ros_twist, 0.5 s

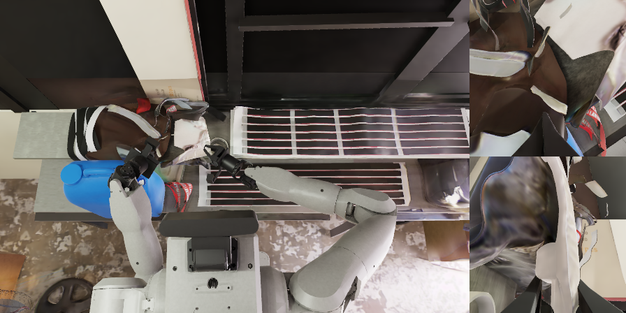R 517 64 377, 57 82 -5, 4 4 100, 23. L 472 248 446, 63 -22 -74, -55 -80 -23, 0. Camera 62 -40 1580, 33 -1 -94, -2 -100 0

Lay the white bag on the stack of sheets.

right_twist: {linear: {x: -0.023, y: -0.028, z: 0.048}, angular: {x: 0.00, y: 0.00, z: 0.00}}
right_gripper: {position: 0.000}
left_twist: {linear: {x: 0.000, y: 0.000, z: 0.000}, angular: {x: 0.00, y: 0.00, z: 0.00}}
left_gripper: {position: 0.000}
